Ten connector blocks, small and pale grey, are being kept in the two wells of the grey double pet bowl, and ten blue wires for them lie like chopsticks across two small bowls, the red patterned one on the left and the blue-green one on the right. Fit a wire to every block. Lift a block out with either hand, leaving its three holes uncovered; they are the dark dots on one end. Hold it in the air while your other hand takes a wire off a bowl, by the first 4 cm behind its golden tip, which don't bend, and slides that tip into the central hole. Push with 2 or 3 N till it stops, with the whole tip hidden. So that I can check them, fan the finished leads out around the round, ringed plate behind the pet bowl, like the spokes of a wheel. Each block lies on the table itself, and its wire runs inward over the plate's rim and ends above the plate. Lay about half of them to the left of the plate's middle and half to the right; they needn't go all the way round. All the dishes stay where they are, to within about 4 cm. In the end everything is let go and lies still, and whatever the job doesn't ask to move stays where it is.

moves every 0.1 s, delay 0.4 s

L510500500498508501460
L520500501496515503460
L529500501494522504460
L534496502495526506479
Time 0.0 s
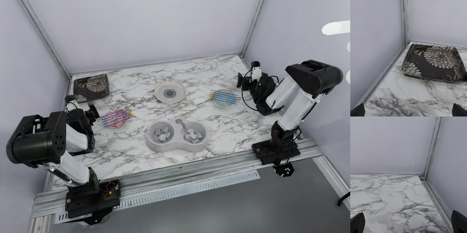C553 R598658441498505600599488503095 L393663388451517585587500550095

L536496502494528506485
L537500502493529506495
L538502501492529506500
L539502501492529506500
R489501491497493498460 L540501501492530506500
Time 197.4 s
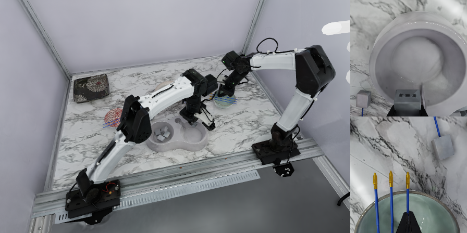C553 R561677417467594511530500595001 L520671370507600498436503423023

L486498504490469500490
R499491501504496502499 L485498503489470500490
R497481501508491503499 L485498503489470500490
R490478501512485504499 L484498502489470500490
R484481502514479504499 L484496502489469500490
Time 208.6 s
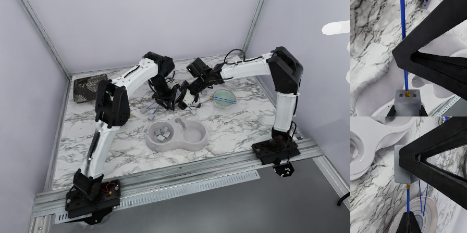C553 R505670402430572496431435533001 L499668387532593480583463459023

R500501498 L502500502
R500501498 L502500502
R500501498 L502500502
R500501498 L501500502
R500501498 L501500502
R500501498 L501500502
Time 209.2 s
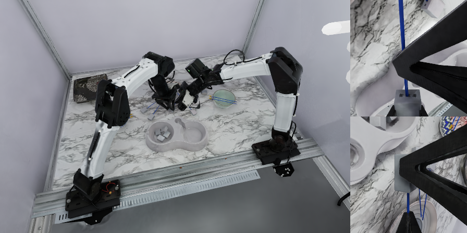C553 R504669401430572496431435532001 L499668387532593481583463459023

R500501498 L501500501
R500501498
R500501498
R500501498
R500500498
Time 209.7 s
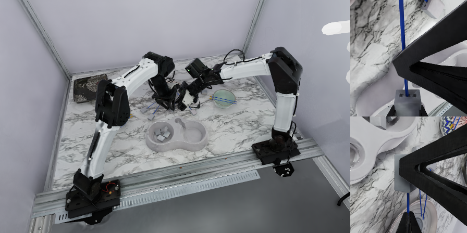C553 R504670401431572496431436532001 L499668387532593481583463459023

R500500498
R500499498 L501498501
R500499498 L501498501
R500499498 L501498501
R500499498 L501498500
R500499498
R500499498
R500499498 L501498501
R500499498
R500499498
R500500498
R500499500499499501515
R501500501499500501515
R501500501499500501519
R503501507501502500507 L497500495
R504501512502503499500 L494502492496500503490
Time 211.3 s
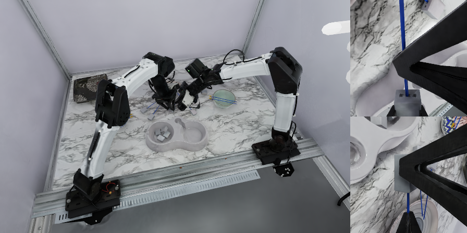C553 R504670401431573496430436532002 L499668387532593481583463459023

R503500513502503500500 L495502492496500502490
R502500512502503500500 L495502492496500502490
R502500510502503500500 L495502493497500502490
R502500510502503500500 L496502493497500502490
R501500509502503500500 L497502495498500502490
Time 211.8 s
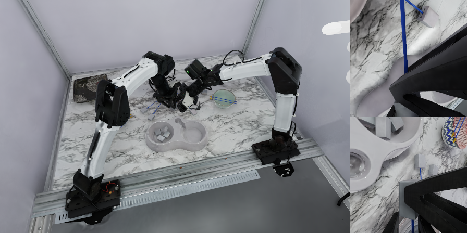C553 R503670398431572492429436531021 L501667390535593484582462457023

R506496509 L497502496
R511492509 L497502497
R518486511 L498502499
R524480511 L498502499
R529478508498505499500
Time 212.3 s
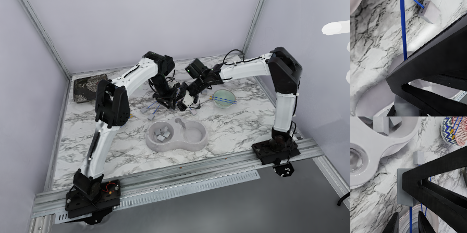C553 R504670400431572493430436532021 L500667388533593482582462458023

R530477504495510499500
R531485499491515498500 L500498501
R534496496487519496500 L501497502
R535505497484522494500 L501497502
R536508500484525494500 L500497502
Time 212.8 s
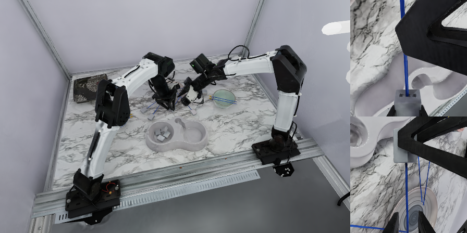C553 R510665407430571499433435534021 L499668387532593480583462459023

R535506502484526494500 L500497502
R536505502484527494500 L500497502
R535503502485527494490 L500497502
R536505502484527494490 L501497502
R537507501484527494493 L501497502
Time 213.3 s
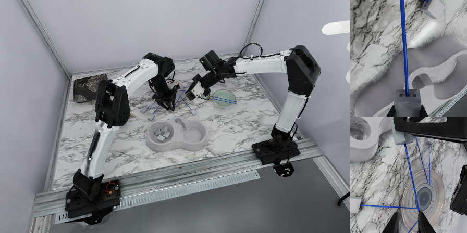C553 R521664408433574505441443557021 L499668387532593480583462459023

R537508501484527494500 L501497502
R537508500484527494500 L501497501
R536507499484527494500 L501497502
R537507499484527494500 L500497501
R537508499484527493500 L500498501
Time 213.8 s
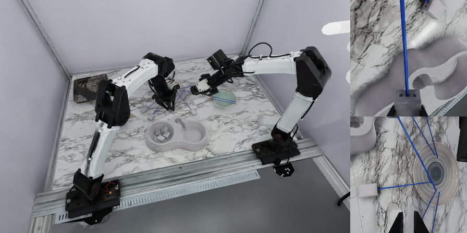C553 R531665411438578512460455580012 L499668387532593481583463459023

R538509499484527493500 L491507504504495504490
R538509498484527493500 L481517506508490508490
R538510497484527493500 L471527508511485512490
R537509497484526493500 L470531512514483513490
R530508495487520494500 L479524518513486509490
